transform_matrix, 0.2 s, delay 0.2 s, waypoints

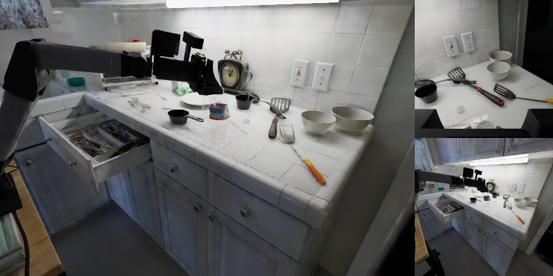R 579 -307 191, 92 -35 -19, -38 -92 -11, 34. Camera 71 -776 388, 62 63 -47, 71 -70 0
matrix: 0.136 -0.377 0.916 0.579 -0.177 -0.919 -0.352 -0.307 0.975 -0.114 -0.191 0.191; gripper: 0.034

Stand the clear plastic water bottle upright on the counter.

matrix: 0.133 -0.370 0.920 0.573 -0.176 -0.922 -0.346 -0.305 0.976 -0.116 -0.187 0.198; gripper: 0.074
